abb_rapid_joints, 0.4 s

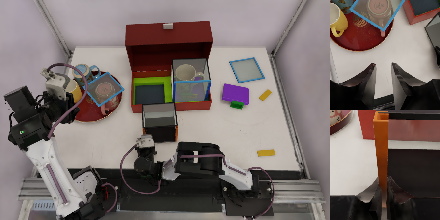R joints 83 132 59 62 76 11, 218 112 41, 99 13 -5, 13 -99 -1, 7. L joints 32 52 75 -65 36 29, 212 338 306, 80 -21 -57, -26 -97 -1, 26. Camera -174 9 981, 49 2 -87, 1 -100 -1
T_ROB_R: MoveAbsJ [82.8,132.3,59.2,62.2,75.7,11.0], vmax, fine, tool0;
T_ROB_R: g_MoveTo 7.3;
T_ROB_L: MoveAbsJ [31.8,51.6,74.9,-64.7,36.1,29.3], vmax, fine, tool0;
T_ROB_L: g_MoveTo 25.7;

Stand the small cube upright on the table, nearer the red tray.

T_ROB_R: MoveAbsJ [82.8,132.5,58.7,61.3,75.0,13.0], vmax, fine, tool0;
T_ROB_R: g_MoveTo 0.0;
T_ROB_L: g_MoveTo 26.0;
